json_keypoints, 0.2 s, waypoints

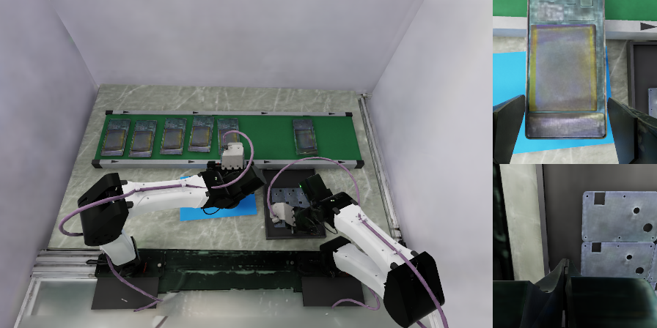R 109 -207 28, -1 47 -88, 100 2 1, 0. L 243 -1 119, 79 -2 -61, 0 -100 3, 80. Camera -181 -15 962, 49 -3 -87, -1 -100 3
{"right": {"points": [109.7, -263.1, 133.8, 99.0, -207.2, 27.7, 119.0, -206.8, 27.8]}, "left": {"points": [148.3, 1.9, 191.9, 243.2, -50.9, 120.2, 243.5, 49.4, 117.0]}}

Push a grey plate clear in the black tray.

{"right": {"points": [109.7, -263.2, 133.8, 99.1, -207.3, 27.7, 119.1, -206.8, 27.8]}, "left": {"points": [115.1, 25.9, 171.9, 213.3, -9.1, 99.7, 209.5, 72.7, 101.3]}}
